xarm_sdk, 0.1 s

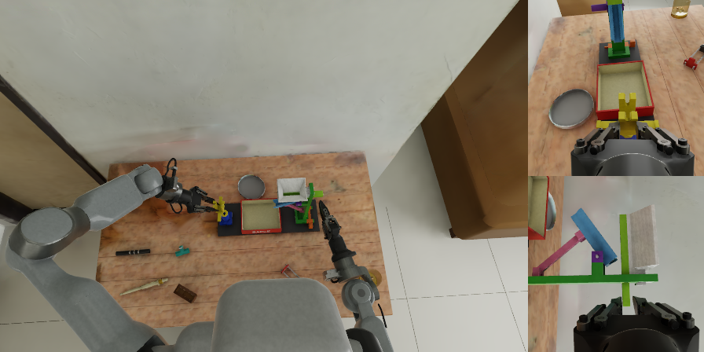R 454 -227 222, 97 25 -1, 1 2 100, 19. L 487 131 143, -1 -69 -73, -100 5 -3, 23. Camera 48 -18 1272, 44 -2 -90, -4 -100 0
right.set_servo_cartesian([454.2, -226.9, 221.5, 90.7, 0.7, 104.6])
right.set_gripper_position(178)
left.set_servo_cartesian([486.9, 130.5, 142.7, -177.6, -43.4, -94.5])
left.set_gripper_position(217)

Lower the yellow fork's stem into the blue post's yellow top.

right.set_servo_cartesian([454.2, -226.9, 221.5, 90.6, 0.8, 104.7])
right.set_gripper_position(181)
left.set_servo_cartesian([488.1, 127.3, 139.7, -178.8, -44.1, -92.7])
left.set_gripper_position(0)
